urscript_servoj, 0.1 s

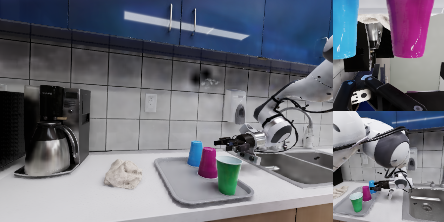R joints -54 53 33 -97 45 96 -140, 577 -6 131, 0 99 -14, -100 0 -2, 88. Camera -61 439 311, 96 -28 -4, -27 -96 5
servoj([-0.9354, 0.9270, 0.5795, -1.6952, 0.7792, 1.6692, -2.4502])
rq_move(0)

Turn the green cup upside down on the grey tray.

servoj([-0.9475, 0.9037, 0.5838, -1.7276, 0.7875, 1.6766, -2.4372])
